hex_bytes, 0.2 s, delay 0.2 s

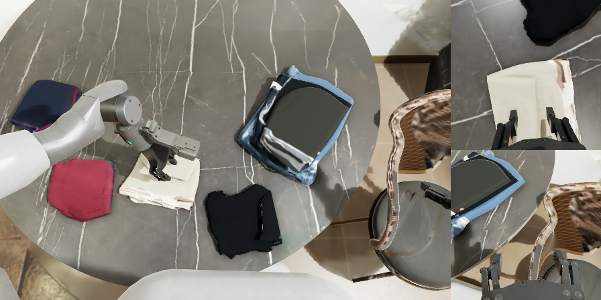R 478 692 208, -25 60 76, 95 1 30, 72. L -147 820 279, 28 94 -19, -25 -12 -96, 43. Camera 880, 0 93 38, 100 0 0

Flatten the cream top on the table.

8008008008008008000007FE80181880080080066B
